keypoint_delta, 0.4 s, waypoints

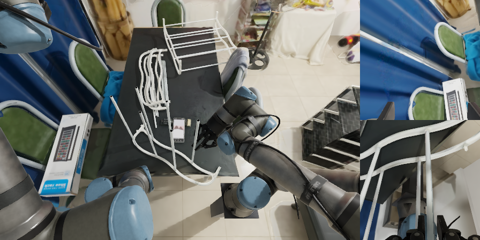R 69 746 311, -58 70 -41, 58 1 -81, 19. L -405 230 465, -53 65 54, 78 62 1, 88. Camera 972, 0 86 52, 100 0 0

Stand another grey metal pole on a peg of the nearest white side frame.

R508490505496501505503501496 L500500500500500500500500500
